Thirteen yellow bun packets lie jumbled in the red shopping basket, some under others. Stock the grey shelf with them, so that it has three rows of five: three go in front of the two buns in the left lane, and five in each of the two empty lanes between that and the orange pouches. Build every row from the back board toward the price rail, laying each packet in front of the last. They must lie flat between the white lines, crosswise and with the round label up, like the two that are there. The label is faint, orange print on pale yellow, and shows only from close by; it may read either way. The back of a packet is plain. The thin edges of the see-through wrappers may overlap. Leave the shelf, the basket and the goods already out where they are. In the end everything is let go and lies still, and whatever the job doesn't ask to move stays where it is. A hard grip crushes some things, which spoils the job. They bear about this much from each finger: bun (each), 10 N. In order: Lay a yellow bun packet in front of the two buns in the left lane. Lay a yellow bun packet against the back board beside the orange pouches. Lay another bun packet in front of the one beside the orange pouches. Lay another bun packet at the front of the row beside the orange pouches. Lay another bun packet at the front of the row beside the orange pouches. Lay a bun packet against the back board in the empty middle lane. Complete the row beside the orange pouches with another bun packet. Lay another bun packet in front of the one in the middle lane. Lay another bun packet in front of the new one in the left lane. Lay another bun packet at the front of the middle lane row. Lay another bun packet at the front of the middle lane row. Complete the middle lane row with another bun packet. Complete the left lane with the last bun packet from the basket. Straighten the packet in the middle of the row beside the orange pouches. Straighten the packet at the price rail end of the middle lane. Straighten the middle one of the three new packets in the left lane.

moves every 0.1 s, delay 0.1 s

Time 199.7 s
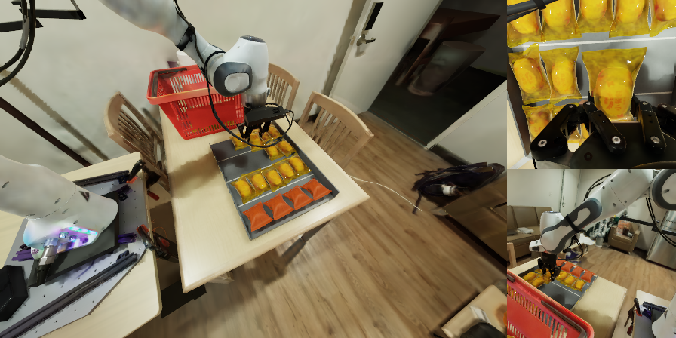C553 R500622381502600496408500461052e411492337

R509547507504499501500
R507536513504500501500
R506526515504500501500
R507521514504501502500
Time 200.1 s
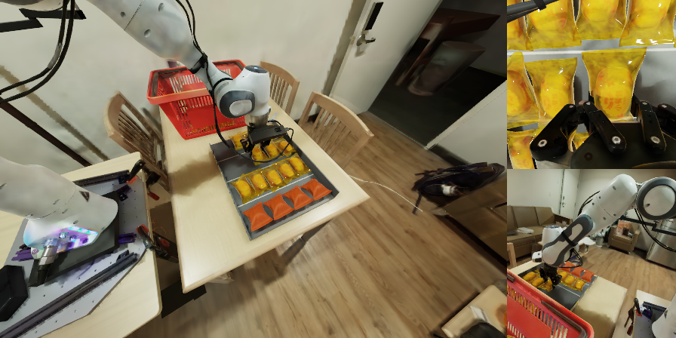C553 R502639377502600495409500458052e418501340

R511515515504501502500
R515512515504501502500
R513508514504501502500
R509506512503501502500
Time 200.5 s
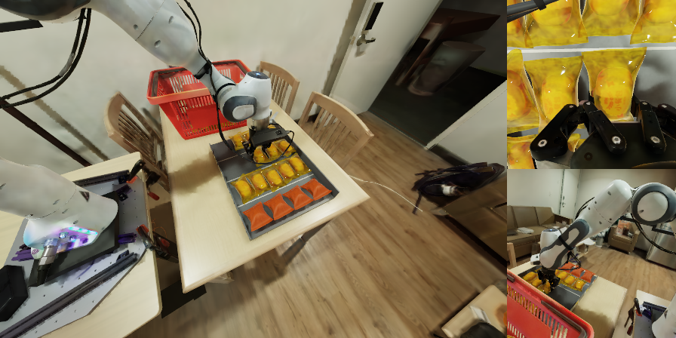C553 R504643379502600496409500458052e420504341

R504505511503501502500
R501504510503501503500
R500503509503501503500
R500503508503502503500
